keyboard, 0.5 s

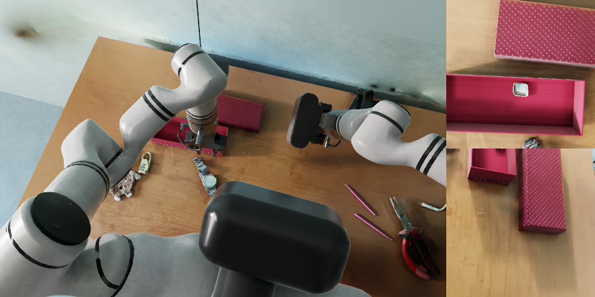R 199 911 421, -14 89 44, 22 -40 89, 23. L -36 927 364, 2 100 -3, 99 -2 -16, 31. Camera 1010, 0 93 37, 100 0 0

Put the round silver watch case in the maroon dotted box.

R> x1 L> d41 r1 s119 k4 q4 l2 z20
